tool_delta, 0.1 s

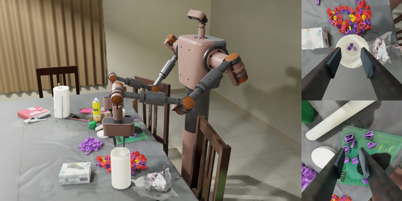R -264 860 2005, -1 100 0, 86 1 50, 27. L -153 713 1329, -3 94 34, 100 2 1, 37. Camera 950, 0 34 94, 100 0 0

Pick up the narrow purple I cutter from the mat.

R500500500500500500498 L500500500500500500499
